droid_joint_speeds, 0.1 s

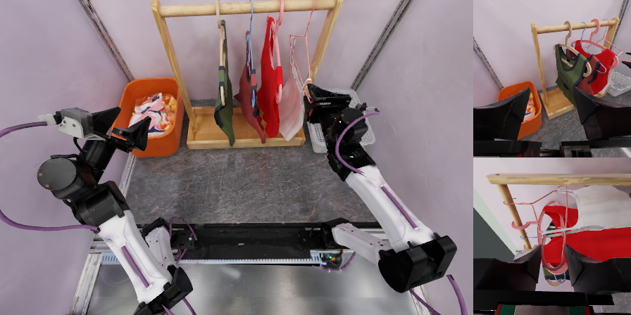R joints 15 61 54 10 15 88, 378 -202 398, 100 2 4, 4 -2 -100, 45. L joints 37 37 60 3 54 -18, 227 293 478, 91 -33 24, -33 -94 -6, 85. Camera -111 14 855, 49 3 -87, 1 -100 -3

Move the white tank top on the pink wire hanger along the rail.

[0.00, -0.03, 0.02, -0.06, 0.00, -0.03, 1.00, 0.00, 0.00, 0.00, 0.00, 0.00, 0.00, 0.00]
